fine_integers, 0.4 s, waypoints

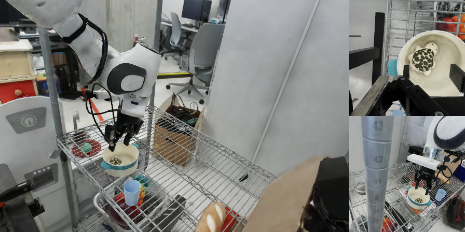R 619 133 95, -19 14 -97, 97 17 -17, 61. Camera 313 -381 563, 64 59 -49, 72 -68 12
61947,13296,9515,-18842,-22027,231,6073

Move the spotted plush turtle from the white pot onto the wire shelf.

60333,13510,1904,-18809,-22032,241,6137
